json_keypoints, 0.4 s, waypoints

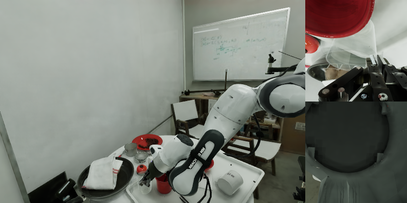R 807 106 86, 62 15 -77, -34 94 -9, 5. Camera 396 561 647, 55 -80 -24, -83 -55 -6
{"arm": {"points": [732.4, 87.5, 178.2, 811.4, 93.9, 87.3, 802.9, 117.5, 85.0]}}

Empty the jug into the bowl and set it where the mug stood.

{"arm": {"points": [734.5, 87.2, 176.1, 812.9, 95.6, 85.1, 806.0, 114.7, 83.2]}}
